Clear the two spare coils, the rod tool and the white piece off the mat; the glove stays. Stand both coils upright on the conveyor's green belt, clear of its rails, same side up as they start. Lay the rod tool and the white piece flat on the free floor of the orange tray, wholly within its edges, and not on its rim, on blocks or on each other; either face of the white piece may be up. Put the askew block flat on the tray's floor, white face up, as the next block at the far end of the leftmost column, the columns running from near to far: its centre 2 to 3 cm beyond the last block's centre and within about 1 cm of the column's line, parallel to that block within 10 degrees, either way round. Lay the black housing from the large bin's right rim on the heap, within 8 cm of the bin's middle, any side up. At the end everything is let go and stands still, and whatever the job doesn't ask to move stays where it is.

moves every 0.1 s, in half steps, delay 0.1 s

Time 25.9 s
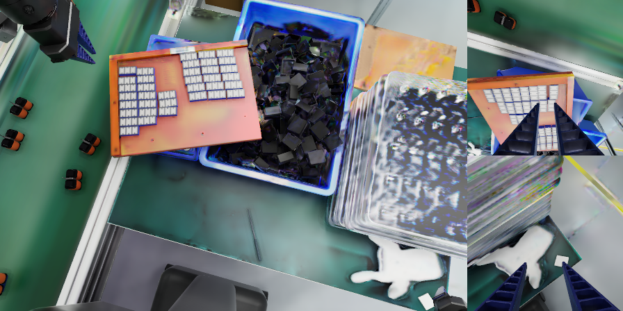C575 R621675215542582538563503423052e555636144 L428643339509600501493500600022e402583278

R518608461490530508500
R511588475493520506500
R503570487497510503500e492504502
R501548494e501496494
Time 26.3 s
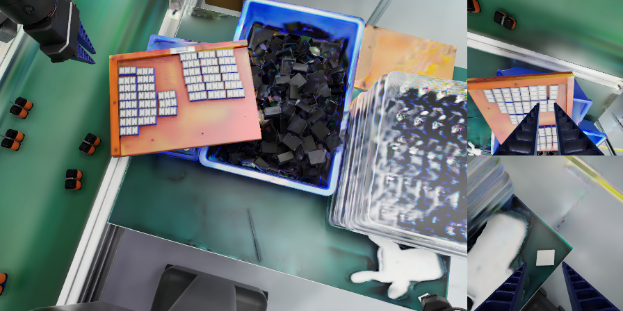C575 R625695208545586525548500412052e550640148 L428643339509600501493500600022e402583278

R498536492498502502500
R501516496
R500506500
hold
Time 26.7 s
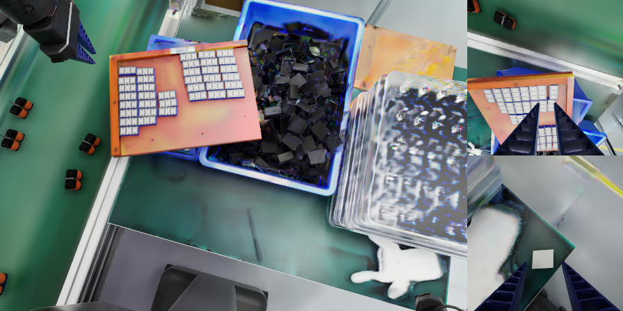C575 R625700207545586523546500411052e550640147 L428643339509600501493500600022e402583278

hold
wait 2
R500506500
R502510500500502500500
R500512500
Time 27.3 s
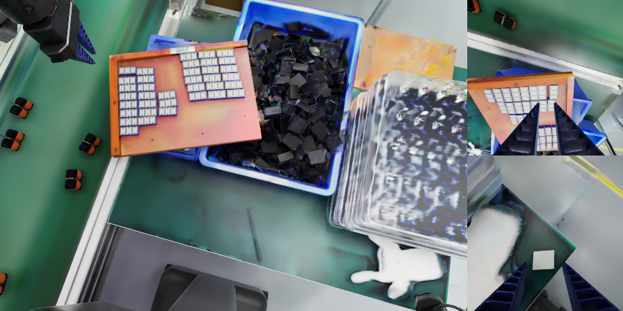C575 R625701207545586523546500411052e550640147 L428643339509600501493500600022e402583278

R500510502500502500500
R500512500e510492492
R500510500500502500500e512488489
R499512496
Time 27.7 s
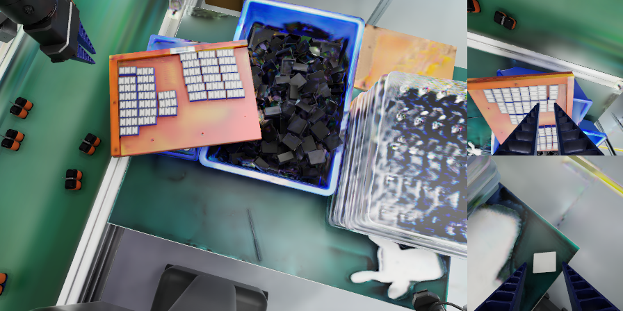C575 R625703208545586523545500411052e550640147 L428643339509600501493500600022e402583278

R500512498
R500510498
R500500500500500500500
R500500500
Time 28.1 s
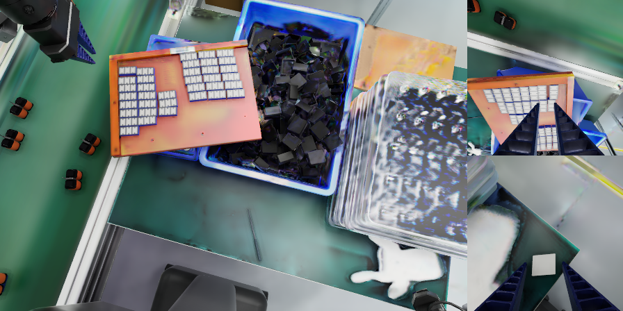C575 R626704208546586523545500411051e551639147 L428643339509600501493500600022e402583278

R500500498
R500498498
hold
R500498498500500500460
R500498498500500500460
R500498498500500500463
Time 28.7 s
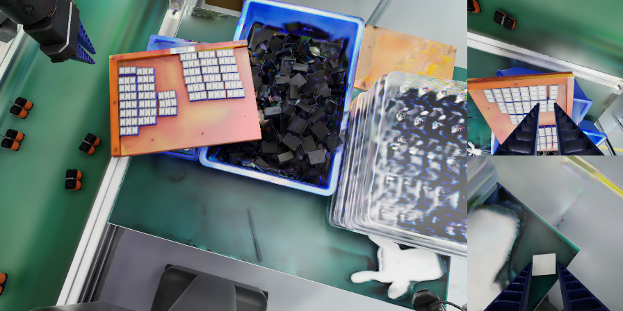C575 R626704208546586523545500411034e551639147 L428643339509600501493500600022e402583278

R500498498500500500470
R500498500500500500470
R500500500500500500470
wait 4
R491470504500490500490
R480442510500480500490
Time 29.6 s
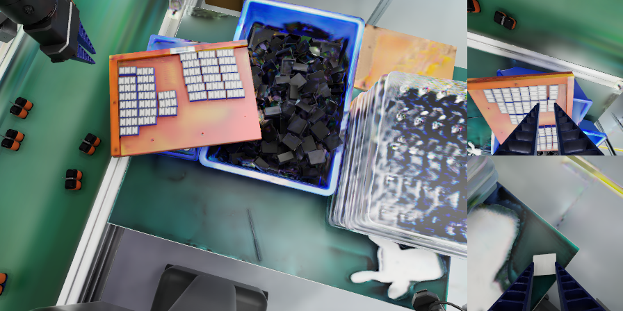C575 R625703208545586524546500411031e551638146 L428643339509600501493500600022e402583278

R465428518500464498490
R450428523498450500490
R443434522498444500490
R445442522498444498490
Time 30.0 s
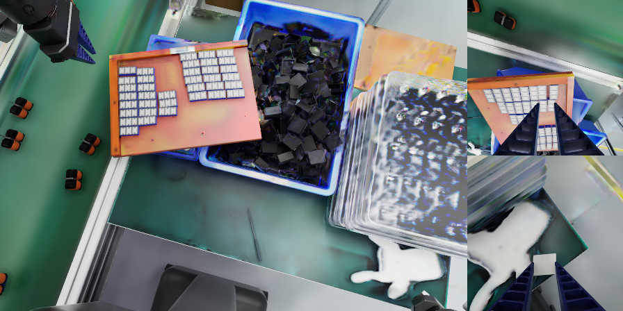C575 R616689213535586536570501429031e555631139 L428643339509600501493500600022e402583278

R443450522498446498490
R444450524498444498490
R442454525498444498490
R444456524498446498490
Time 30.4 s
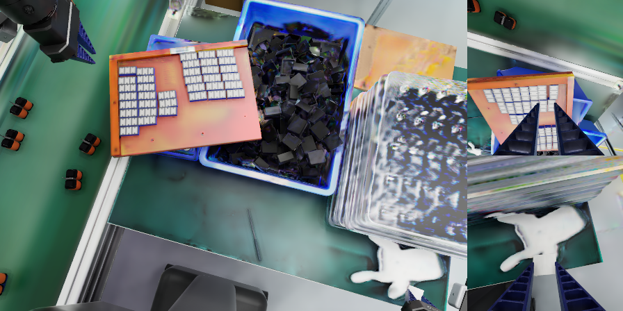C575 R603679218518587546593500464031e560621133 L428643339509600501493500600022e402583278

R440458527500446500490
R439456529500444500490
R433456533502444500490
R430456537504444499490
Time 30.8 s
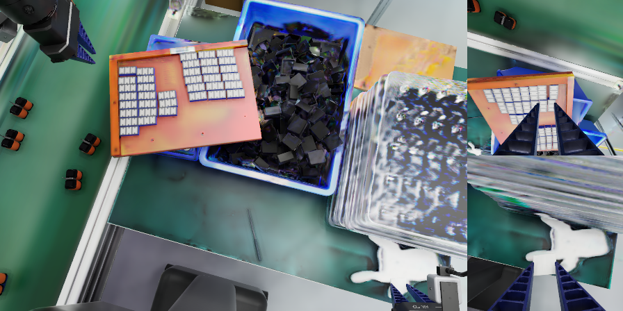C575 R590670224497587550600500505031e568614133 L428643339509600501493500600022e402583278

R422454545506444501490
R417454553508444500490
R407456563511448504490
R397456571514450507490
